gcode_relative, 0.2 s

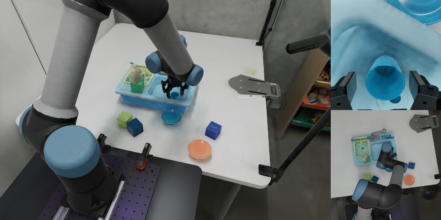R 568 -124 88, 1 -1 -100, -50 87 -1, 57. Camera -228 -294 792, 68 19 -71, 26 -96 0

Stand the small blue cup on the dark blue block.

G91 G1 X0.0 Y0.0 Z0.0 A0.2 B-0.1 C0.0 S15.5
